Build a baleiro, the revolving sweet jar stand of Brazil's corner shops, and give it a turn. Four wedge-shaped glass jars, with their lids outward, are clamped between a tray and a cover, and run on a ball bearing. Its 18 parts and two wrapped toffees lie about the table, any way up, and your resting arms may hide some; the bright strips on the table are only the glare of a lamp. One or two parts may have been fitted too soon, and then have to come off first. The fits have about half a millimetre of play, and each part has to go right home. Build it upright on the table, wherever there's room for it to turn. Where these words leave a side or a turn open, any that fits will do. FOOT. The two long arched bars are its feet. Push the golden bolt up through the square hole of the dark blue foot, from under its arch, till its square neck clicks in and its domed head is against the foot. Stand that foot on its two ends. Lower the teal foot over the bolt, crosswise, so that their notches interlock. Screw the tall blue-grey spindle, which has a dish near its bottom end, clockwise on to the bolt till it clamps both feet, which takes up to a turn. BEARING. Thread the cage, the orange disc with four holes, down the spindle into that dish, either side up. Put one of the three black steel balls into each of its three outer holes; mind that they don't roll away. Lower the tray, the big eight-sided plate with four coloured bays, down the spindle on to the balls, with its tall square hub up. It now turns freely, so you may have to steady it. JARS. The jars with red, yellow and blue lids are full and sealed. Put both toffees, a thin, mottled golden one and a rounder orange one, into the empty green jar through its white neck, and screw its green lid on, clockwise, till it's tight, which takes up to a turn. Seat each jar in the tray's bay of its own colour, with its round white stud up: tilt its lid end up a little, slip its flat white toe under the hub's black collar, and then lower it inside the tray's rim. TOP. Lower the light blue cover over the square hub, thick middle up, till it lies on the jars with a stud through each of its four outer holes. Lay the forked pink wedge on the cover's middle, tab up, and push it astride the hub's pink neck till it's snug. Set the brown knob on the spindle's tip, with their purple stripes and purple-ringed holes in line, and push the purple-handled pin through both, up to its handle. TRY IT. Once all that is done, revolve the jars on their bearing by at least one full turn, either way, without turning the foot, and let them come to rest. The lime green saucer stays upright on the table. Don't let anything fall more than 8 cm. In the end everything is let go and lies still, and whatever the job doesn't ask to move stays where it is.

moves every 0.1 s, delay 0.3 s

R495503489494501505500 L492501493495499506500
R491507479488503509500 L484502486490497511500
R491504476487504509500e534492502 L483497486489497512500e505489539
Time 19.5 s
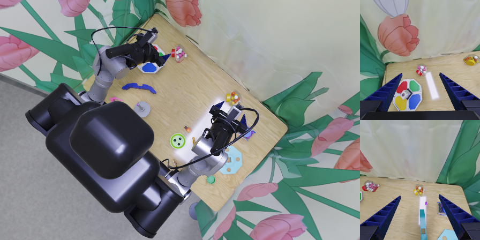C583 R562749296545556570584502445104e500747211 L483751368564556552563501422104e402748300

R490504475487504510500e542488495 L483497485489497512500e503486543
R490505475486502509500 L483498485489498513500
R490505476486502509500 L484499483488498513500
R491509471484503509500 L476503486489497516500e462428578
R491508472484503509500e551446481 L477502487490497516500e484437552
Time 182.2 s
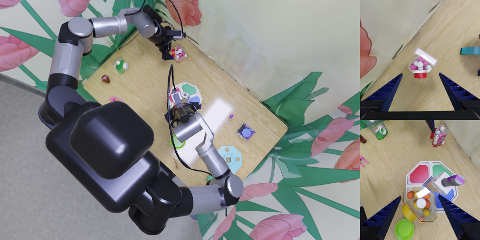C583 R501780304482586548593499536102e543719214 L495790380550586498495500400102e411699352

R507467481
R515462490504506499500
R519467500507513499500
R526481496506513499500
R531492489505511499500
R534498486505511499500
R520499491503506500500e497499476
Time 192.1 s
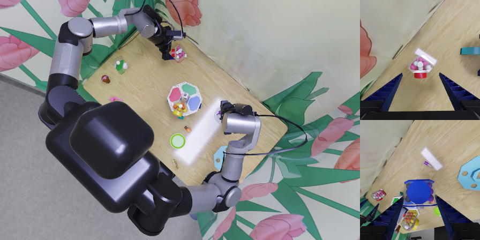C583 R549769292497596526507527404082e541721216 L495790380550586498495500400102e411699352

R478502513496509516490
R477503513496509517490
R478503513497510517490e502494509
R478503513497511517490e504493506
R481505511496510515490
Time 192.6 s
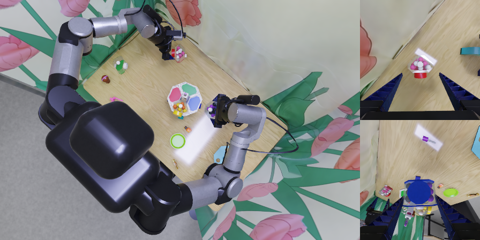C583 R537769298472593523483519403082e542719223 L495790380550586498495500400102e411699352

R481504511496508514490
R486502509498506510490
R491503507499504507490e502497502
R491504506499503506490e503496500
R493506503498503504490
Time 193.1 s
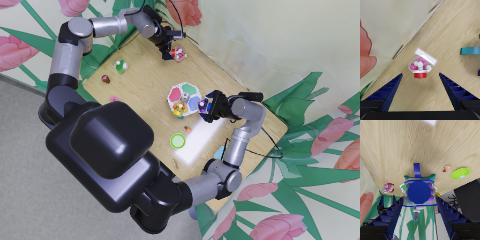C583 R527771303453585524464506407082e541719227 L495790380550586498495500400102e411699352

R494504504499502503490
R494503504500502503490
R494503503500502503490
R494503503500501503490
R494502503500501503490e502497501
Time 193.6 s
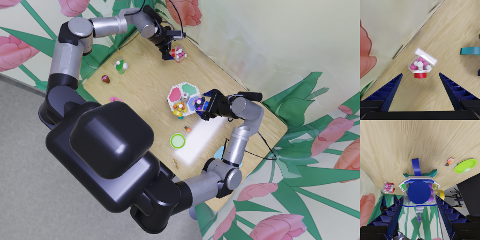C583 R524773306448582525460502408082e541718229 L495790380550586498495500400102e411699352

R495502503e503497500
R499502501
hold
hold
hold
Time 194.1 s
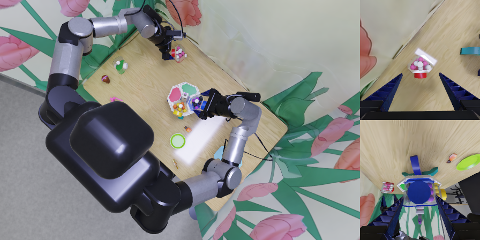C583 R522775307446580525459500409082e541719229 L495790380550586498495500400102e411699352

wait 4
R499502501500501502490
R498505502500502503490
R496506502
R496506502501500502490
R495504502
R494502502
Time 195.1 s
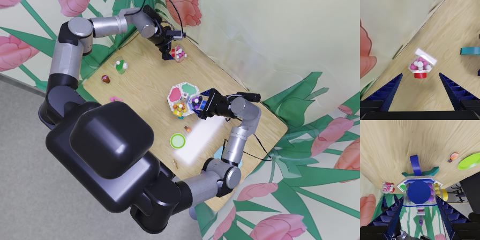C583 R521776308444579526457500410082e540719229 L495790380550586498495500400102e411699352

R493500503
R493500502
R495501501
R498502500501500502490
R500502500502500504490
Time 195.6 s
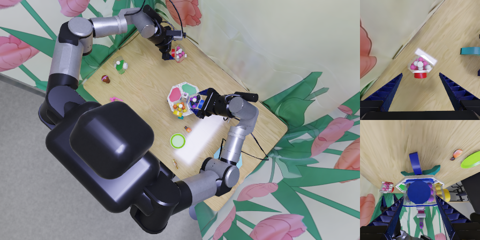C583 R518777309443578527457500410082e539720230 L495790380550586498495500400102e411699352

R501502499502500506490
R501503499502500506490
R501503499502501506490
R501503499502501506490
R500502500502500504490
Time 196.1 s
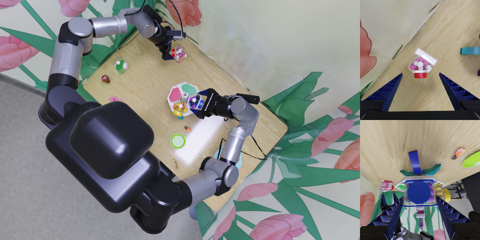C583 R519778309438573529458500409082e538721230 L495790380550586498495500400102e411699352

hold
hold
hold
hold
hold
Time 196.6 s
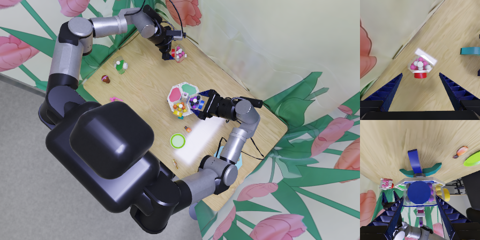C583 R519778308434569531457500410082e538721231 L495790380550586498495500400102e411699352

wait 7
R499501500500500500520
R499501500500500500520
R499501500500500500517
hold
hold
hold
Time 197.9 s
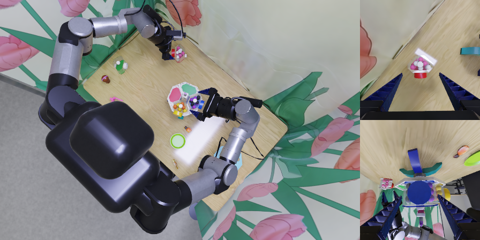C583 R519778309434569531457500410100e538721231 L495790380550586498495500400102e412699351

hold
R509492496 L505509500
R515485493 L509517500
R514486495 L507514500
R510489496 L504508503
R510488496 L505506502
R511489496 L505507500
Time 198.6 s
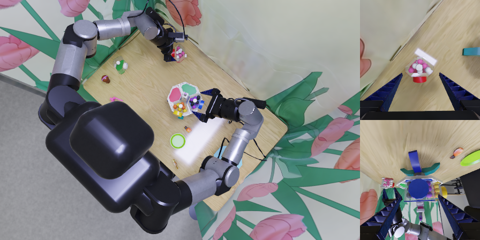C583 R522775307434569531457500410100e540719230 L497795379550587497495500400102e415702350

R509491496 L503506501
R507493497 L502504502
R504496499e506492497 L503504501
R502498500e506493497 L503504501
R502502498 L503505500
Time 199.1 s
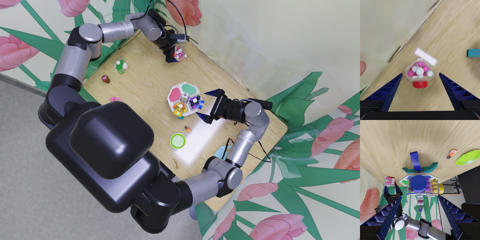C583 R526770305434569531457500410100e542717230 L499798379550587497495500400102e418705349

L502505501
L503505500
L502503501
hold
hold
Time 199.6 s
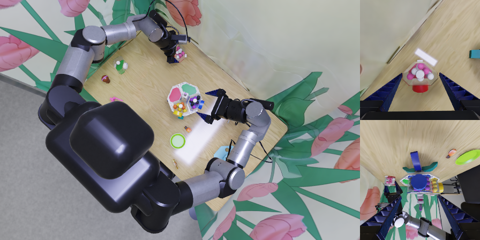C583 R527770305434569531457500410100e543715229 L501800379550587497495500400102e421706348

hold
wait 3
R500500500500500500469 L500500500500500500460
R500500500500500500469 L500500500500500500460
R500500500500500500480 L500500500500500500460
L500500500500500500460
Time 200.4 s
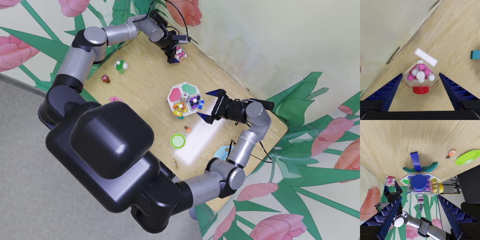C583 R527770305434569531457500410081e543715229 L501800380550586498495500400086e421707347

L500500500500500500460
L500500500500500500460
hold
R502504485496503496500 L500490500
R504508471492506493500 L500480500
